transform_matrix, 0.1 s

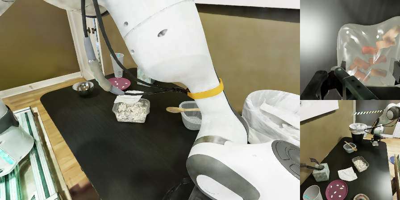R 374 -540 5, 0 0 -100, 98 22 0, 70. Camera 137 -496 519, 56 61 -56, 76 -65 5
matrix: -0.216 0.976 -0.003 0.374 0.976 0.216 -0.003 -0.540 -0.002 -0.004 -1.000 0.005; gripper: 0.070

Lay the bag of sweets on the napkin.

matrix: -0.217 0.976 -0.006 0.372 0.976 0.217 0.005 -0.538 0.006 -0.005 -1.000 0.005; gripper: 0.030
